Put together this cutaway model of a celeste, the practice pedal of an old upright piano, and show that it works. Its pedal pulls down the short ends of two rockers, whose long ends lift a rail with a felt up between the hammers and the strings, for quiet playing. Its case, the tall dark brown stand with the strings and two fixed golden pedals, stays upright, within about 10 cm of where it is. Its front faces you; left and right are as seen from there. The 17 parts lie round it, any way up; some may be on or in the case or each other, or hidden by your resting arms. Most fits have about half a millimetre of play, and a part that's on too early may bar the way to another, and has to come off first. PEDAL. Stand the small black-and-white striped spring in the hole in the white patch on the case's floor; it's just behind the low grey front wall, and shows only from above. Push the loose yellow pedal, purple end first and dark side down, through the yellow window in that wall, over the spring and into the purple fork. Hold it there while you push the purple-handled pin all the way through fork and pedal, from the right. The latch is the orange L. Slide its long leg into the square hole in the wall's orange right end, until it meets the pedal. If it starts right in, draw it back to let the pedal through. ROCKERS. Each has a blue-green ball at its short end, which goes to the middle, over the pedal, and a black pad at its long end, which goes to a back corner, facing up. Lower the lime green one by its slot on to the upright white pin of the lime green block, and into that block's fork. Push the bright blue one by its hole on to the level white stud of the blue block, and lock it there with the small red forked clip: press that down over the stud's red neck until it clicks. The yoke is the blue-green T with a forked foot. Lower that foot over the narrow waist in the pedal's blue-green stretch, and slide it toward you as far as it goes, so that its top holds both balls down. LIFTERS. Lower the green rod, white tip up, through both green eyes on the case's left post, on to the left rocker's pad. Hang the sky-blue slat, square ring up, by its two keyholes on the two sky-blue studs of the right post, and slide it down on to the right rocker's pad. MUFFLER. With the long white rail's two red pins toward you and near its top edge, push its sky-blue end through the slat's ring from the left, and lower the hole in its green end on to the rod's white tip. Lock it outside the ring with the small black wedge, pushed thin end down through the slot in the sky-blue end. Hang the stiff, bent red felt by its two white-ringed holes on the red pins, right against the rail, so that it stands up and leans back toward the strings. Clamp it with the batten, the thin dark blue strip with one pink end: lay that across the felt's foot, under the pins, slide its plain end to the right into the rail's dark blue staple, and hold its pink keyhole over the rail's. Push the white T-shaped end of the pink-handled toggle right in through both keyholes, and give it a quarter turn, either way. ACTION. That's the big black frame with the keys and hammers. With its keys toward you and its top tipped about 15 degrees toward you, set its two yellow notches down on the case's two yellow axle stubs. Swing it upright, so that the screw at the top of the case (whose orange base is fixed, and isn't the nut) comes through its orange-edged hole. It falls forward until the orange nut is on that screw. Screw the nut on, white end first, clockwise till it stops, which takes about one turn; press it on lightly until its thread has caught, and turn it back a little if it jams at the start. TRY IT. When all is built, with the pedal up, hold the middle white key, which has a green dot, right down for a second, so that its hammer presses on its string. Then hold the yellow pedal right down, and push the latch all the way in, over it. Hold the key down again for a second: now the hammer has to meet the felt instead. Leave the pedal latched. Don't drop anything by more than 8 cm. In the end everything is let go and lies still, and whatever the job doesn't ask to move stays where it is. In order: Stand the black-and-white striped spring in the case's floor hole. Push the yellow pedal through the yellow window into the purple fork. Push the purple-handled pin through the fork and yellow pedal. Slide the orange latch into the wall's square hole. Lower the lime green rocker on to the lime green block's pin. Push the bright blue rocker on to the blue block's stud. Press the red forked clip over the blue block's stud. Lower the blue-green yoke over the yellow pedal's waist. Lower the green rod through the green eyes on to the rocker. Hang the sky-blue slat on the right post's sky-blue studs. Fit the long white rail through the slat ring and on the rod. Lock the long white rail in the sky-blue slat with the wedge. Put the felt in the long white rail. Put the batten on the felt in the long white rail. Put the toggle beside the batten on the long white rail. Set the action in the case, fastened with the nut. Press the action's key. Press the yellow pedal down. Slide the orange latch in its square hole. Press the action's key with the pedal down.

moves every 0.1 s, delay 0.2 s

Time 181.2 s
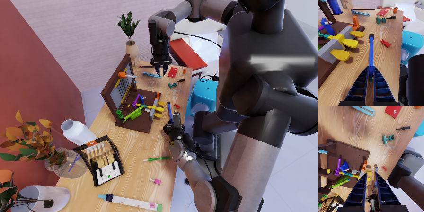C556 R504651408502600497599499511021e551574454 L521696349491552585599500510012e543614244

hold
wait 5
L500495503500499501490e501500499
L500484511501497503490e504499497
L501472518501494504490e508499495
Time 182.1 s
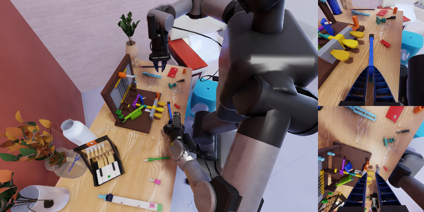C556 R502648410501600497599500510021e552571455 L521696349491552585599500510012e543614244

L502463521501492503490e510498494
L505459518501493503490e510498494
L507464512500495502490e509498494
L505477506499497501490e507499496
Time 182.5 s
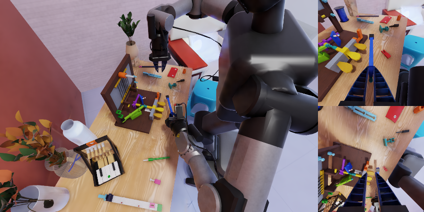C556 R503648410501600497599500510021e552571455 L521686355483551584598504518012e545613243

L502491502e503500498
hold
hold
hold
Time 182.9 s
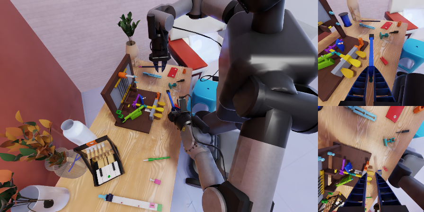C556 R503648410501600497599500510021e552571455 L523675359478550583597506522012e548612241

hold
L489498503500497500490e498503503
L463492513499492501490e489510513
L438480527499488501490e477517527
L430470536499487500490e468518537
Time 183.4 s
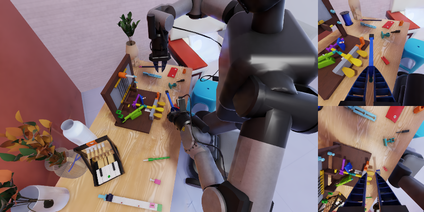C556 R503648410501600497599500510021e552571455 L519676359475552582596506526012e546613243

L441465539499489497490e466515541
L461466536499494496490e470510538
L479474525499498497490e480505526
L491487512e491502512
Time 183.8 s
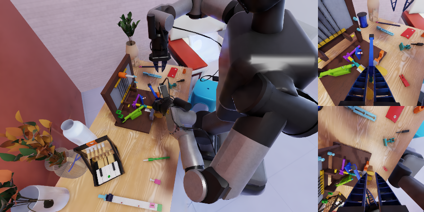C556 R503648410501600497599500510021e552571455 L496666372464556575591503541012e536619255

L497496504
hold
hold
hold
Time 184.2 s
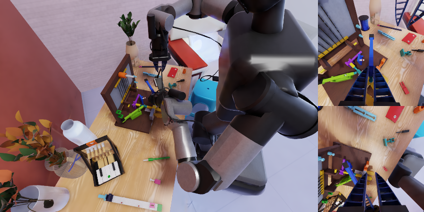C556 R503648410501600497599500510021e552571455 L493661376464557574591502542012e532620261

L497503502e502503502
L492512506e501505507
L488523510e500508513
L486533513500500498490e499510518
L485537514e499510522
L485538513e499510523
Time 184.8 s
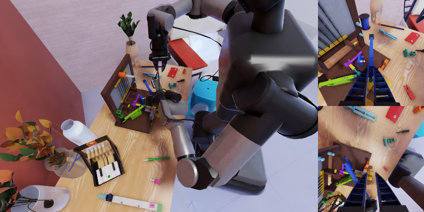C556 R503648410501600497599500510021e552571455 L489668379464557574591502542012e532623265

L488535512e499508522
L491528509499500499490e499506518
L495517506e500504512
L498506503e500502505
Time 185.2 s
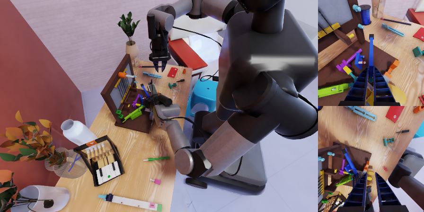C556 R503648410501600497599500510021e552571455 L483681383465557574591501542012e532626272

hold
hold
hold
hold
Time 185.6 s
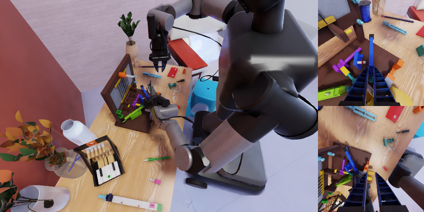C556 R503648410501600497599500510021e552571455 L482685385465558574591501542012e532627275

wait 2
L499500500501500500507
L497500498
L497500498
L497501497
L497501497
L497501496
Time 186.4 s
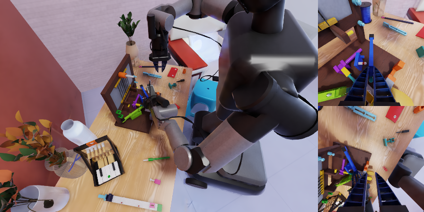C556 R503648410501600497599500510021e552571455 L481685385465557574591500542012e531627275

L496501497
L496501497
L497501497
L497501497
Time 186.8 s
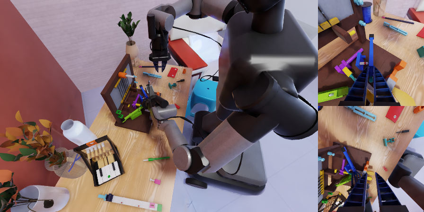C556 R503648410501600497599500510021e552571455 L480685384466557574591500542012e531626275

L498501497
L497501497
L497501497
L497501497
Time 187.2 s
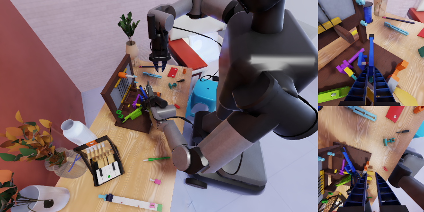C556 R503648410501600497599500510021e552571455 L479685384466557574591500542012e530626275

L496500497
L496500497
L496500497
L497500498
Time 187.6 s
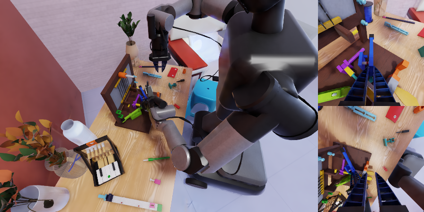C556 R503648410501600497599500510021e552571455 L479685383466558574591500542012e529625274

L497500498
L497500498
L497500498
L497500498
L497500498
L497500498
L497500498
L497500498
L497500498
L497500498
L497500498
L499500499
L500500499
L502500500
L502500501
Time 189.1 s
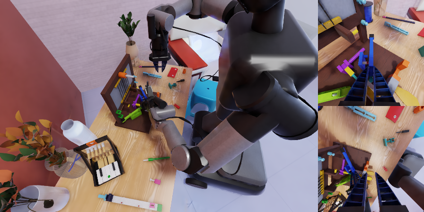C556 R503648410501600497599500510021e552571455 L479685383466558574591500542012e529625274

L505500503
L506500502
L507500503
L505500502
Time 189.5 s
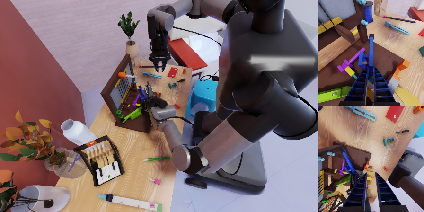C556 R503648410501600497599500510021e552571455 L479685383465558574591501542012e530625274

L503500502
L502500501
hold
hold
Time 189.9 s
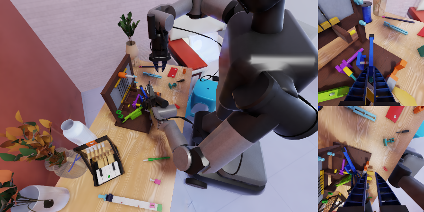C556 R503648410501600497599500510021e552571455 L481685384465558574591501542012e531626275

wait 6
L501499500
hold
hold
hold
hold
L498500498500499499500
L496500498
L496500498
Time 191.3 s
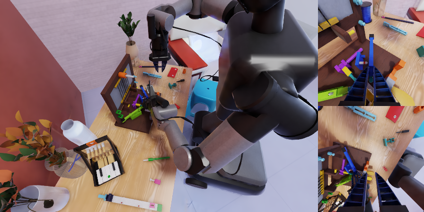C556 R503648410501600497599500510021e552571455 L481685384466557574591500542012e531626275

L496500497
L497500498
L497501498
L497501498
